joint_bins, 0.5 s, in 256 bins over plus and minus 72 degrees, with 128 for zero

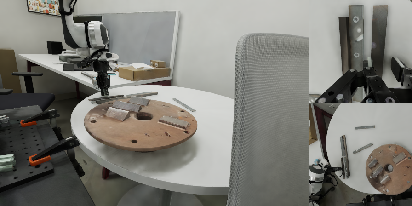R joints 23 38 16 -113 -35 135 63, 452 322 21, 1 -28 -96, -5 96 -28, 31. Camera 150 -499 298, 57 75 -34, 81 -58 9

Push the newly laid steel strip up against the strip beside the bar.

127 127 127 125 127 130 127 93
